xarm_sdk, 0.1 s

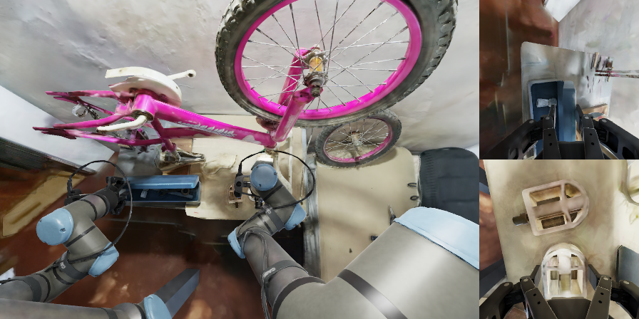R 472 -82 15, 0 0 -100, 100 -5 0, 79. L 457 419 117, 46 2 -89, 88 4 46, 36. Camera 348 -30 923, 28 3 -96, 4 -100 -2
right.set_servo_cartesian([471.9, -82.3, 14.7, -179.7, -0.1, 87.2])
right.set_gripper_position(770)
left.set_servo_cartesian([457.0, 418.6, 116.6, 152.3, 0.1, 92.3])
left.set_gripper_position(350)

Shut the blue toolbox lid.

right.set_servo_cartesian([471.9, -83.2, 14.8, -179.7, -0.1, 86.7])
right.set_gripper_position(368)
left.set_servo_cartesian([446.5, 418.4, 109.0, 152.1, 0.2, 92.3])
left.set_gripper_position(337)
